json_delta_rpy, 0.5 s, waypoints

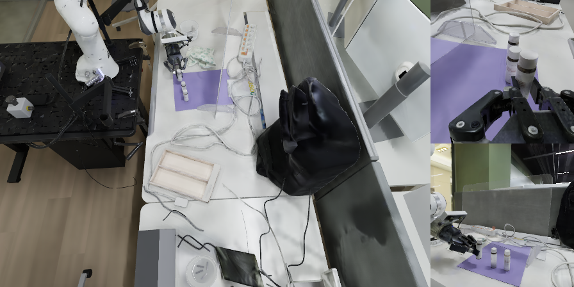R 393 -53 65, 19 -89 -40, -97 -23 4, 23. Camera 522 -1002 1092, 3 46 -89, 100 -6 1

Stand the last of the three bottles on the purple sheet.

{"arm": {"position": {"x": 19.4, "y": -0.3, "z": -4.0}, "rotation": {"roll": -0.8, "pitch": -2.5, "yaw": 1.2}, "grip": 0.00}}
